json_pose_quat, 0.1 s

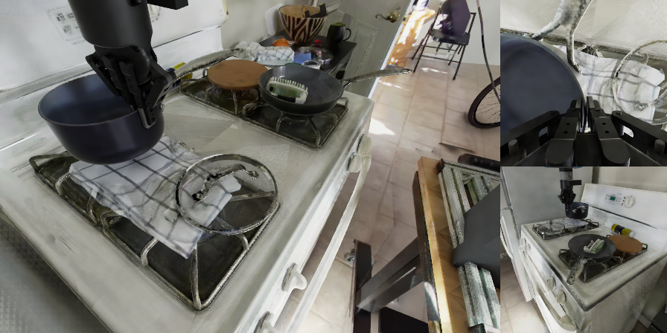R 638 343 155, 4 0 -100, -99 -16 -4, 6. Camera 339 515 362, 37 -59 -71, -83 -56 3
{"arm": {"position": [0.638, 0.343, 0.155], "rotation": [0.012, -0.762, 0.647, -0.017], "gripper": 0.006}}

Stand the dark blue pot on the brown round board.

{"arm": {"position": [0.639, 0.343, 0.160], "rotation": [0.016, -0.762, 0.647, -0.019], "gripper": 0.000}}
